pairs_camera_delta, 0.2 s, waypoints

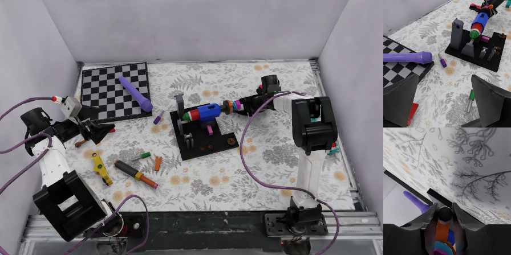R 186 -82 1131, -48 4 88, 22 97 7, 20. L -286 -33 875, 75 -52 40, 66 63 -41, 79. Camera 963, -2 -51 -86

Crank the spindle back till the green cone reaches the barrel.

R: position x=-5 y=-49 z=-19 rotation rx=+0.4 ry=+0.0 rz=+0.0 grip=-14 | L: rotation rx=+0.1 ry=+0.1 rz=+0.0 grip=-1
